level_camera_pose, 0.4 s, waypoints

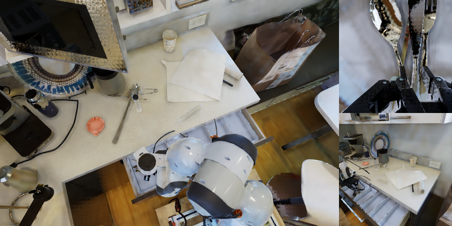R -107 1155 215, -6 99 12, -18 10 -98, 29. Camera 1030, 0 90 43, 100 0 0
R473789304494599512482510402029

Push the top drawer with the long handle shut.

R474765302498599516480515403028
